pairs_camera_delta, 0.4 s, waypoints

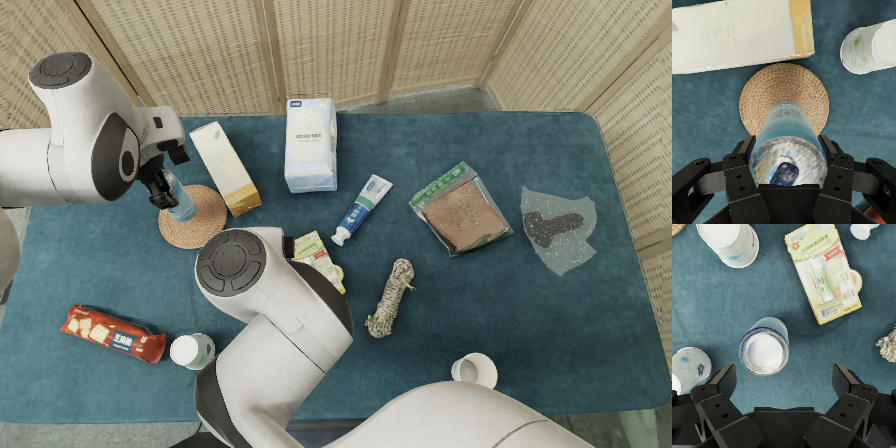R -106 144 689, -2 33 94, 100 -2 3, 85. L -328 -70 774, -2 34 94, 39 87 -31, 54. Camera 876, 2 -33 -94

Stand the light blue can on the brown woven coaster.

R: position x=-15 y=+3 z=+11 rotation rx=+0.0 ry=+0.1 rz=-0.3 | L: position x=-3 y=+5 z=+18 rotation rx=+0.4 ry=+0.1 rz=+0.0 grip=-40
